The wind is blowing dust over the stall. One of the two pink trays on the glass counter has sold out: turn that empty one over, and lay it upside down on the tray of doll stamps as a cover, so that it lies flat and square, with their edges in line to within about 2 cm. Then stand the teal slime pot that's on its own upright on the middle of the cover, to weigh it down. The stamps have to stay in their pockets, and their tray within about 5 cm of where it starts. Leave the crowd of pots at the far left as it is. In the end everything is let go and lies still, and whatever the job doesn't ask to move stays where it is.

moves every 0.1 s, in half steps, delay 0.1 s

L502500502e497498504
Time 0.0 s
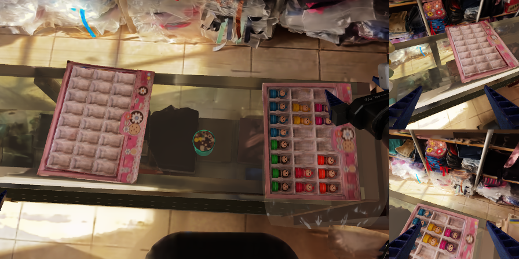C574 R573675319477559577596502528104e600675223 L393675271532558575592498462103e391633158

L503504507494502499500e488494510
L509508511488502496500e476486525
L511510520486502496500e469480534
L513514524482504496500e461476547
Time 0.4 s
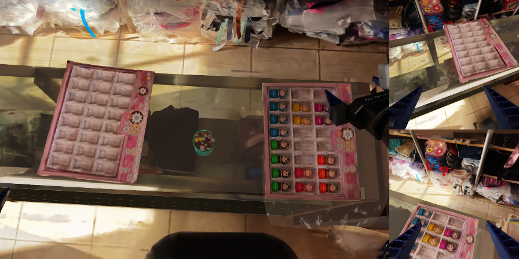C574 R573675319477559577596502528104e600675223 L394677273534563570592493461103e387630163

L518516529476504497500e455470560
L522518533474502498500e455466572
L525518538474502500500e458462583
L527520540469500502500e460460595
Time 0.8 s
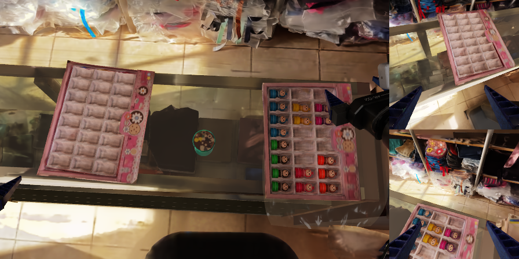C574 R573675319477559577596502528104e600675223 L399681280537574556591484462103e378623178

L532520543469500504500e467460606
L538520546471500506500e476460612
L540522544472498510500e488460615
L542522544474496512500e500462617
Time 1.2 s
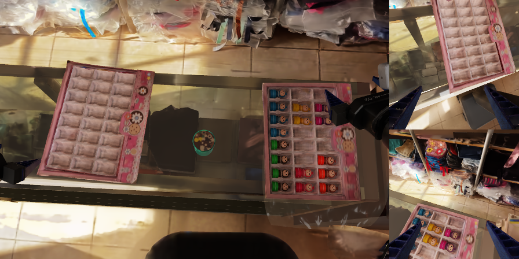C574 R573675319477559577596502528104e600675223 L406685288534585541592479467103e373616198

L546522545476494513500e511464619
L550522543478494515500e522468618
L553522540481494518500e530474613
L554520536485494518500e538478602
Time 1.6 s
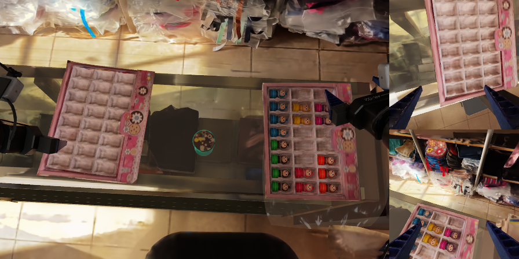C574 R573675319477559577596502528104e600675223 L416690297523594526595484475103e376609222

L550518531488494516500e545478593
L550518529492494515500e547484581
L545518525494494515500e546490571
L542514520496496514500e544492559
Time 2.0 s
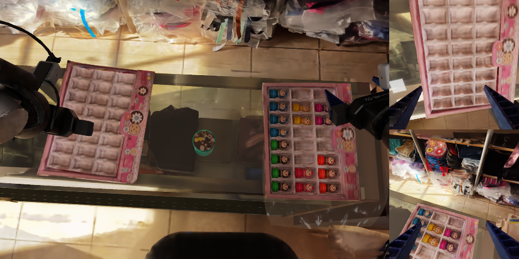C574 R573675319477559577596502528104e600675223 L427694303510598519598493481103e385605241

L534510515499496510500e536494545
L525508512499498508500e528496530
L513504506e518500519
L506500503e505500507
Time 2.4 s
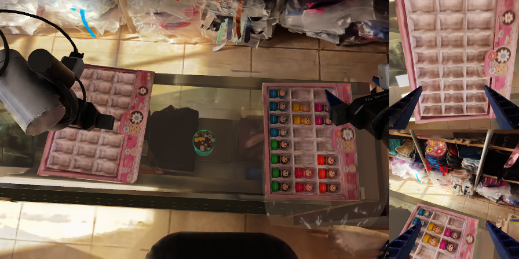C574 R573675319477559577596502528104e600675223 L433697305503598517599500483103e392604250

hold
hold
hold
hold
L498512502500498500470
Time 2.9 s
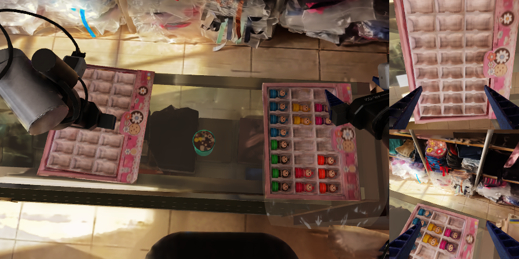C574 R573675319477559577596502528104e600675223 L434696306503598517599500483103e392604250

L498524502500498500470
L498530500498500500483
L498532500
L496530501
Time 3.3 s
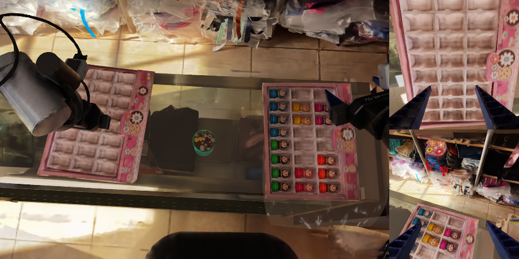C574 R573675319477559577596502528104e600675223 L434702306503598517599500483074e393605252

L496520499
L498520502
L501526504
L500526502
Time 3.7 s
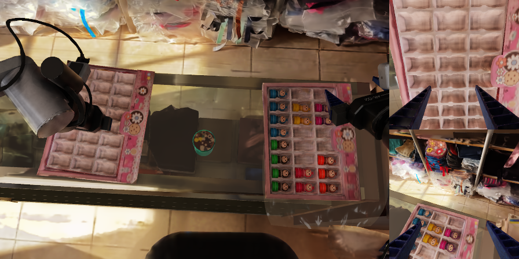C574 R573675319477559577596502528104e600675223 L433706307503599517599500483074e393607253

L498522502
L498520502
L500514502
L500510500
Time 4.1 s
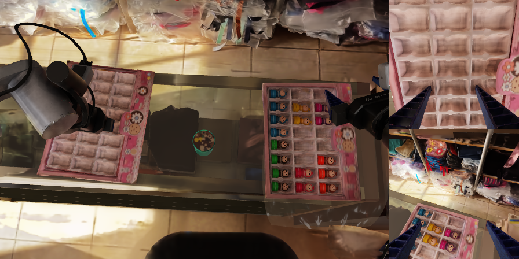C574 R573675319477559577596502528104e600675223 L433710307503599517599500483074e394608255

L500504500500498500469
L498502500500498500469
L498502500500500500482
L500502500500500500488
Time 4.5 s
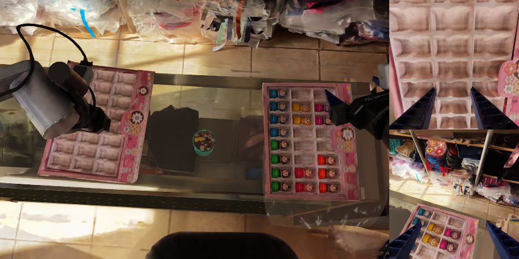C574 R573675319477559577596502528104e600675223 L433710307503599517599500484055e394609255

L500502500500500500488
L498500500500500500488
L500488500501498496490
L502476500499494492490
L504470503499494490490
L503466507501494490490
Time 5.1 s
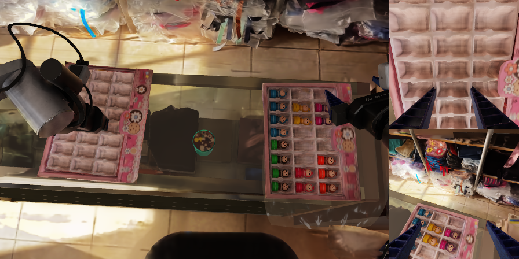C574 R573675319477559577596502528104e600675223 L434707307507598516599495487055e393608253

L501472504501494492490
L505472505499492490490
L507468505500490486490
L505466509500488484490
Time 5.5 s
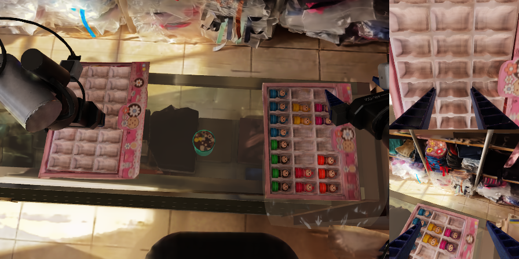C574 R573675319477559577596502528104e600675223 L434702307513598516599488493055e390607250

L505470507500490486490
L505472507502490486490
L507470505502490484490
L507468505503488482490
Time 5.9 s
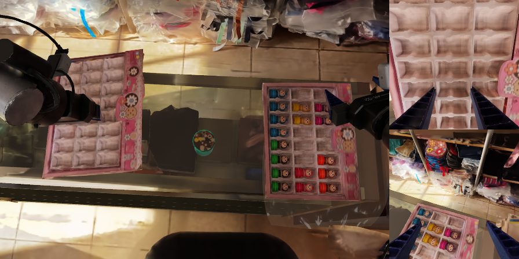C574 R573675319477559577596502528104e600675223 L436696308523596517597477501055e387607246

L507474507502490486490
L507476507502490486490
L511472508502490484490
L509470507503488482490
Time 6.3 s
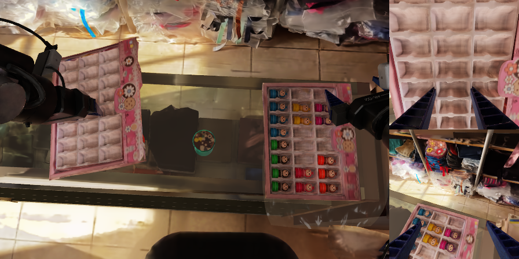C574 R573675319477559577596502528104e600675223 L437691309532593520594466508055e385607243

L509474507502490486490
L509476507504490486490
L515472508504490484490
L515472506504490482490
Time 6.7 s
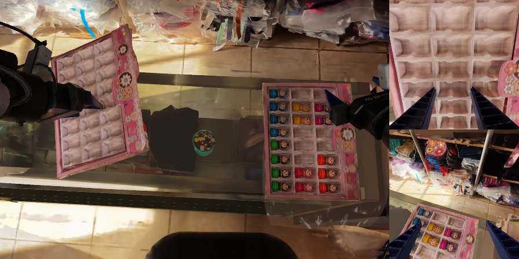C574 R573675319477559577596502528104e600675223 L439687310539589524589457514055e383607240

L513476506504492486490
L511478506504490486490
L517474506504488484490
L517472506504488482490
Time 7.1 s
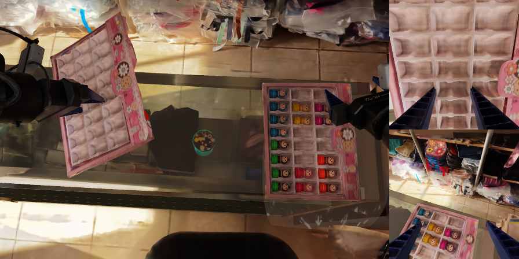C574 R573675319477559577596502528104e600675223 L442682312547583531582446520055e381608236

L515478506504492486490
L513480506504492486490
L517476506504488484490
L517474506506488483490
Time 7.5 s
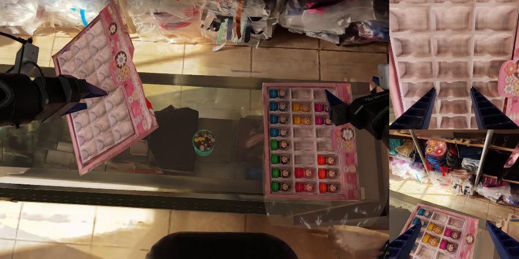C574 R573675319477559577596502528104e600675223 L444678313552577536575438524055e379608233

L514480504506492487490
L514482504506492489490
L519478507506488485490
L519476507507488481490
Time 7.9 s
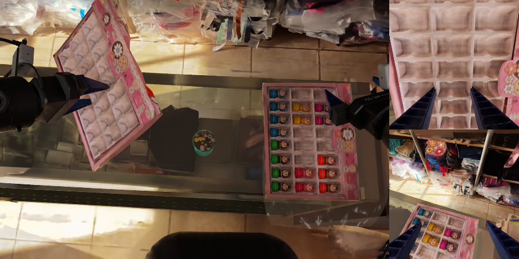C574 R573675319477559577596502528104e600675223 L448673315557569545565429527055e378608229

L512484502504494488490
L512486504505492491490
L519480509510488485490
L519480507510488483490
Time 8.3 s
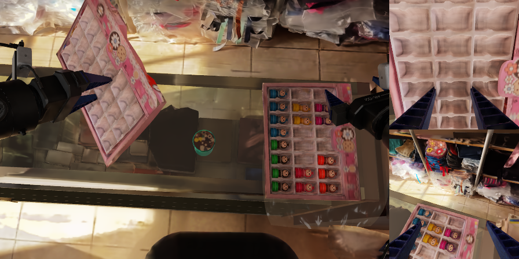C574 R573675319477559577596502528104e600675223 L450670317560562551557422527055e377609227

L520482505509486481490
L521480507509486481490
L520484505508488483490
L521484507510486483490
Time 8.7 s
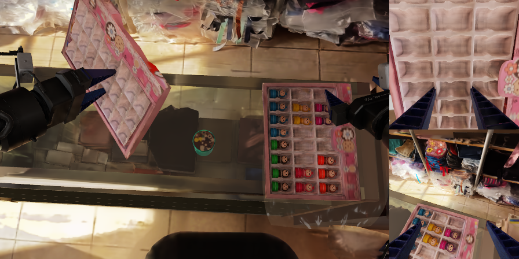C574 R573675319477559577596502528104e600675223 L455665319561548563542413526055e376609225

L521486507512484484490
L524486503512490486490
L520492503508492489490
L516494504507492493490
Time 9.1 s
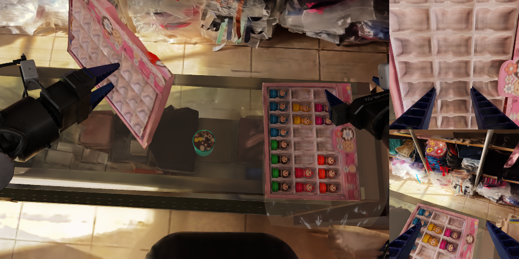C574 R573675319477559577596502528104e600675223 L458663321560536572529407522055e376610225

L514494502507492493490
L514494500505494493490
L512494502505496495490
L510496501505496495490
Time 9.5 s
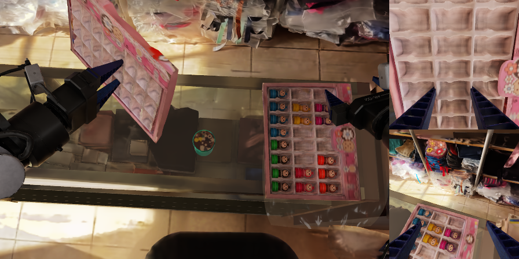C574 R573675319477559577596502528104e600675223 L460662322557530576525405519055e377609227

L510496501503496494490
L510498499503498496490
L508498501505498497490
L508500501505496495490
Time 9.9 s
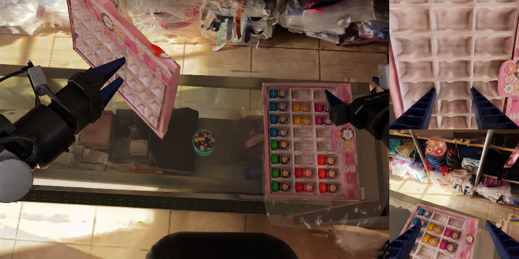C574 R573675319477559577596502528104e600675223 L461661323556526579521404517055e378609230

L508498501503496494490
L508498499503498496490
L508498501503496496490
L510500501503496496490
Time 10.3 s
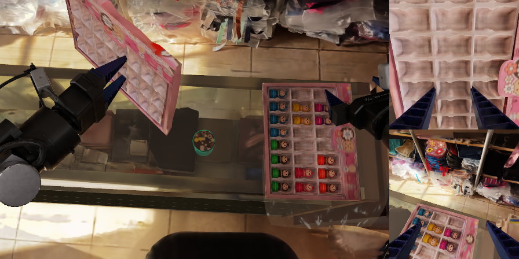C574 R573675319477559577596502528104e600675223 L462661324554522581517403515055e379610232

L510498499505498497490
L508498501505498497490
L508498501503496494490
L508498499
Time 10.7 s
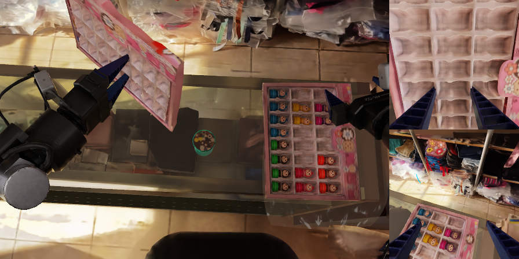C574 R573675319477559577596502528104e600675223 L463661325552518584514402512055e380610235

L507500497
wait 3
R500500502e500500500
R499502510502502502500e498504498
R495506520505506505500e495508493
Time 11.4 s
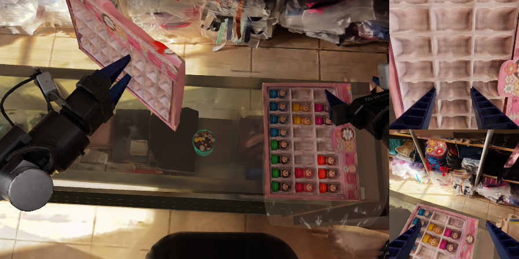C574 R573675319477559577596502527104e600675223 L464661324552518584513402513055e380610236

R494510525509508505500e491512489
R490514531511508508500e490516486
R487514537513510510500e488516486
R484516538515510510500e486518484
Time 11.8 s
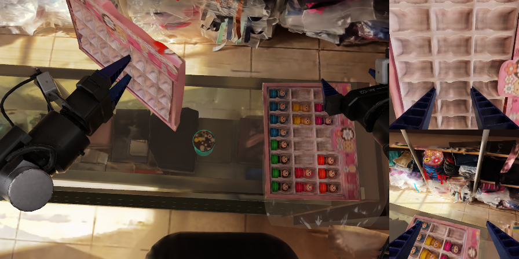C574 R571676326480550584598506520104e598678220 L464661324552518584513402513055e380610236

R479516537517510510500e485522480
R473516535521508511500e481522477
R463514531523506511500e479524475
R456512524523504511500e479524475
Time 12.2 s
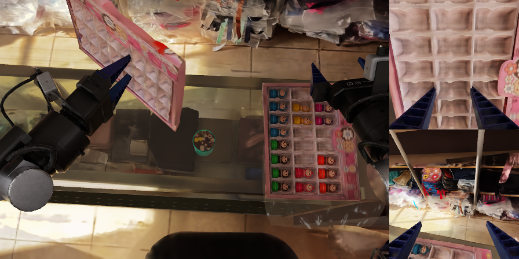C574 R567678335483534592598511515104e595682216 L464661324552518584513402513055e380610236

R445506518527500512500e478522473
R436504509529496512500e476522468
R424502497527492512500e474522468
R413496486527488512500e472520468
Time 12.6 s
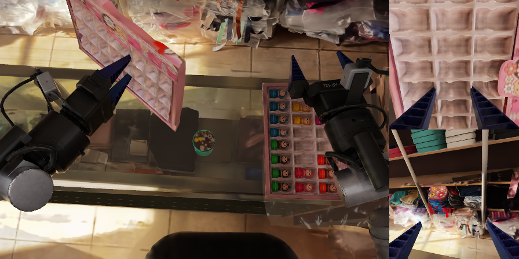C574 R554677337479512597597515519104e590687210 L464661324552518584513402512055e380610236

R403488472528484514500e473520466
R396486461528480516500e473518466
R390484448526476514500e473516466
R390480438524474514500e474514468
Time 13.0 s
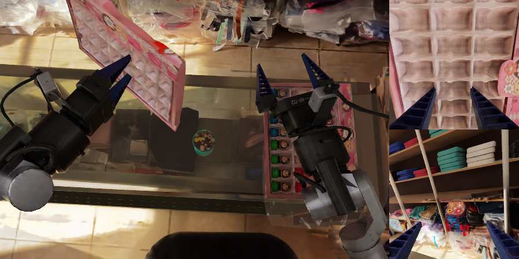C574 R536673331468491594592518534104e585690204 L464661324552518584513402512055e380610236

R391476430524474516500e474512468
R394474424522472515500e476510470
R400476419518472515500e480506473
R412476421518474513500e479506475
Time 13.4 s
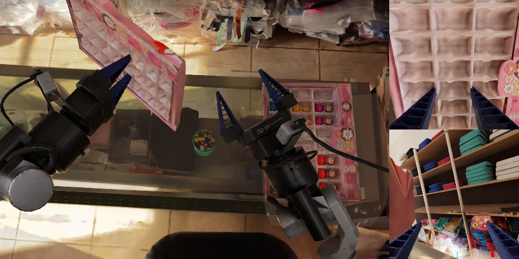C574 R511666314450469581580520557104e579693198 L464661324552518584513402512055e380610236

R422478422517476510500e477506477
R435482432513478510500e481504479
R450484442509482509500e486502484
R463488458505488507500e491502489
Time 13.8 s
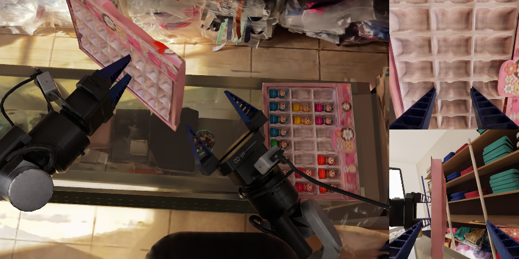C574 R498662301442457569570518569104e576693194 L464661324552518584513402512055e380610236

R479494475504492503500e493500493
R491496489e496500497
hold
hold
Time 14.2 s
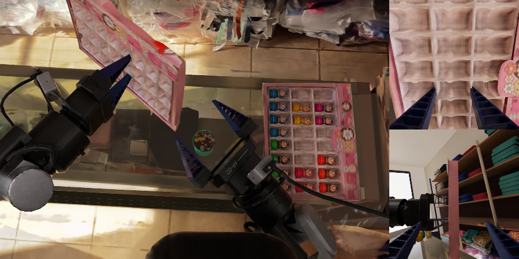C574 R494660297439455565566518573104e575694193 L464661324552518584513402512055e380610236

hold
hold
R493494509502502502460
R486488516501502504460
R481486518501500504460
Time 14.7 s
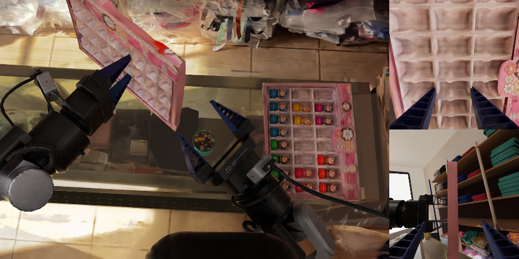C574 R494659298440454566566518573081e573694194 L464661324552518584513402512055e380610236

R481488518502500502475
R479488517504502503487
R479486517
R481488518502500502500
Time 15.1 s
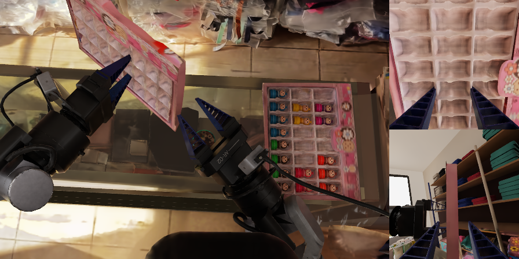C574 R490656302442451565567518572046e569697199 L464661324552518584513402512055e380610236

R481488518
R482488516
R484488514
R489494509
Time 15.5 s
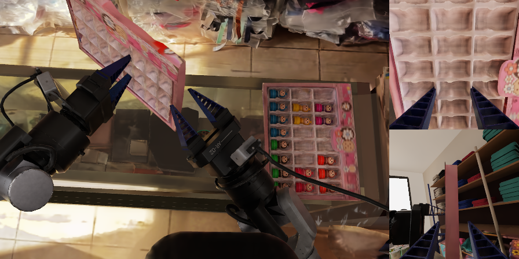C574 R487653305443450565566518572046e566698203 L464661324552518584513402512055e380610236

R491498505
R493500503500500500463
R496500501500500500463
R498500500500500500477
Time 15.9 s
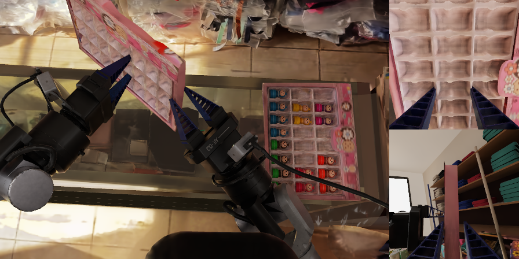C574 R486653306443450565566519572020e565698204 L464661324552518584513402513055e380610236

R498500500500500500490
R498500500500500500490
R498500500500500500490
L500500500502500500517
L500500500502500500517
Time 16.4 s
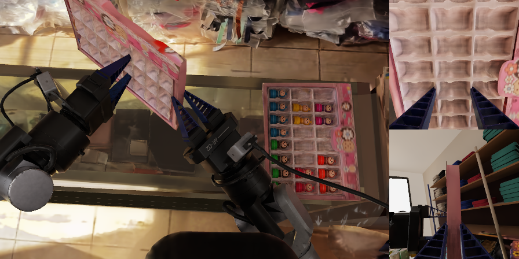C574 R486653306443450565567518572020e565698204 L464660324552517584513402512059e380610236

L500502500500500500512
hold
hold
hold
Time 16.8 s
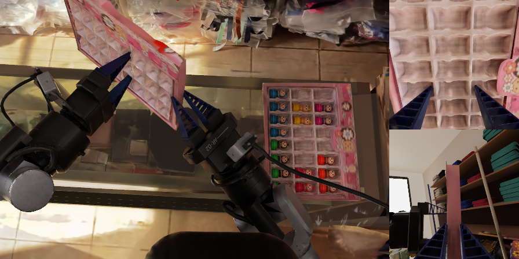C574 R486653306443450565566519572020e565698204 L464661324552517584513402512071e380610236

hold
L495498493
L490496488
L490498486
L492500487
L492500487
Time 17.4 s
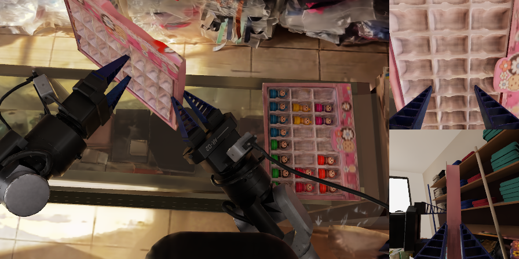C574 R486653306443450565566519572020e565698204 L463660322552517584513402511071e379610233

L491500489
L493500489
L493500489
L493500491
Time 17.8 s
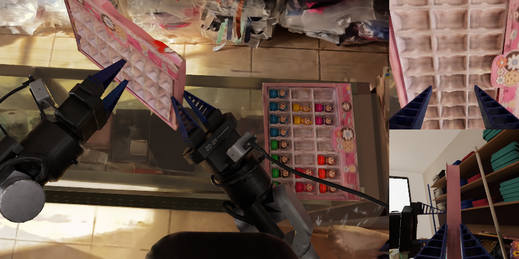C574 R486653306443450565566519572020e565698204 L462659320552517584513402511071e377611231

L493500493
L495500493
L495502493
L495502493
